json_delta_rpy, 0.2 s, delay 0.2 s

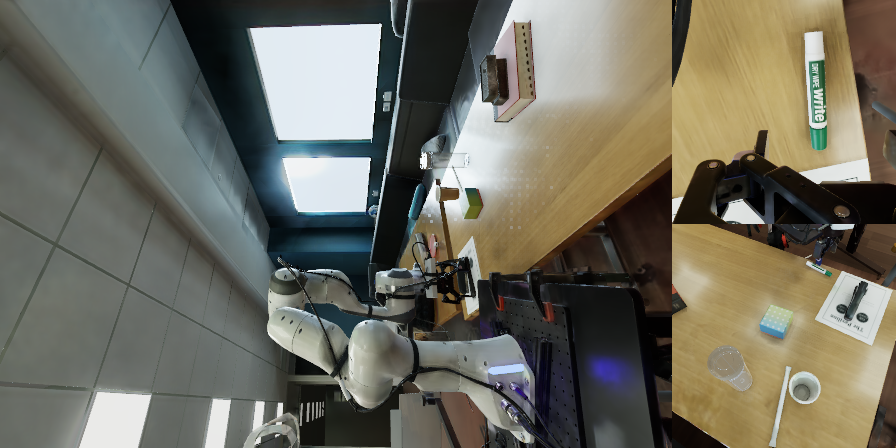R 190 397 75, 0 -1 -100, -99 -10 1, 88. Camera 207 -832 514, 16 99 4, 0 4 -100

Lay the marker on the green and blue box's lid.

{"arm": {"position": {"x": -0.4, "y": -1.5, "z": -0.3}, "rotation": {"roll": 0.0, "pitch": 0.0, "yaw": 0.5}}}
